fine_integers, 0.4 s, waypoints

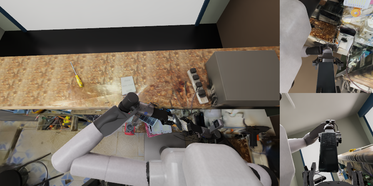R 208 -7 350, 17 85 51, 94 1 -34, 70. L 232 65 418, -18 -85 -50, 94 1 -35, 35. Camera 133 197 1074, 35 6 -94, 2 -100 -6
20817,-718,34988,-9891,-5229,-12326,6992,23209,6459,41782,14997,18502,-12261,3481

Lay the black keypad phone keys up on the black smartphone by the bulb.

20917,-399,35414,-10002,-5223,-12256,6996,23223,6465,41777,14992,18507,-12256,0
